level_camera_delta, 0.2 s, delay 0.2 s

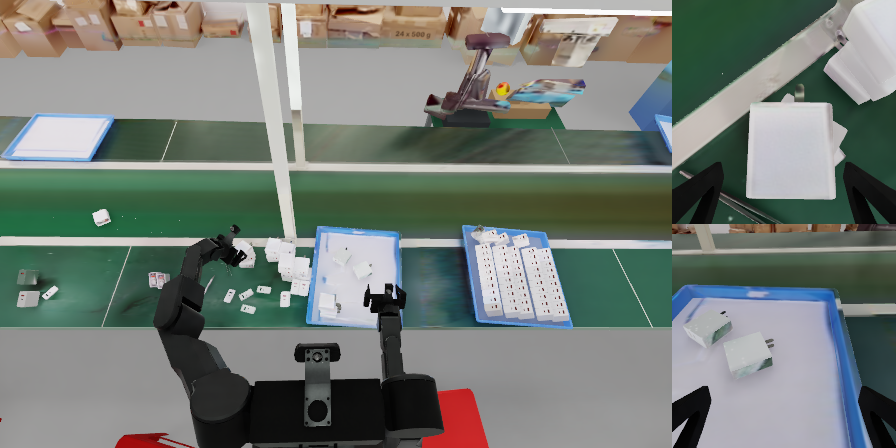R 195 1222 568, -2 33 94, 100 2 2, 99. L -359 1253 732, 36 82 45, 78 0 -62, 81. Camera 1338, 2 82 57, 100 -2 0

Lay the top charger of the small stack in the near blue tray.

R498499501 L510507507500501500480
